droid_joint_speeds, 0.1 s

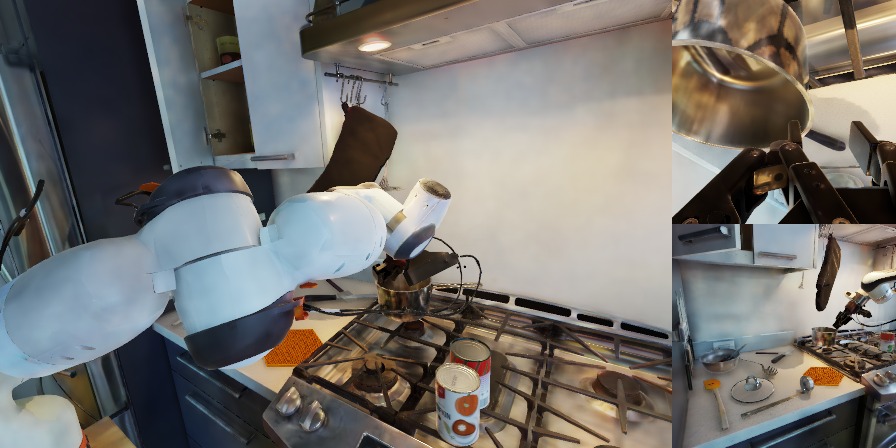R joints -71 68 73 -87 -31 125 -76, 724 -144 189, 29 52 -80, -92 38 -9, 40. Camera -9 -575 573, 75 61 -25, 61 -79 -9

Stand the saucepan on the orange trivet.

[0.03, 0.01, -0.02, 0.03, 0.00, 0.00, -0.01, 0.54]
